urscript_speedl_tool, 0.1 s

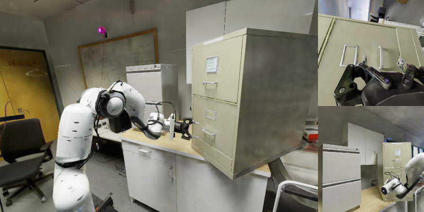R 235 375 793, 95 9 -30, -11 99 -7, 88. Camera 608, -1 24 97, 100 6 0

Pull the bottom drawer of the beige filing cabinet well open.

speedl(in_tool([-0.008, 0.003, 0.056, 0.01, 0.03, 0.00]), a=5)
rq_move(0)
